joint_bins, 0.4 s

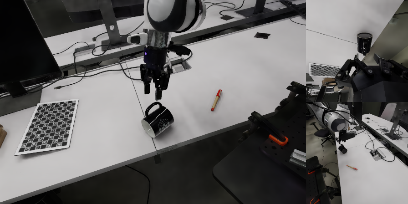R joints -26 41 42 -126 -9 153 -73, 490 232 155, -15 34 -93, -99 -5 14, 61. Camera 49 470 572, 66 -35 -67, -57 -81 -13

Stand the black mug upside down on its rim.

104 162 138 136 130 124 103 179
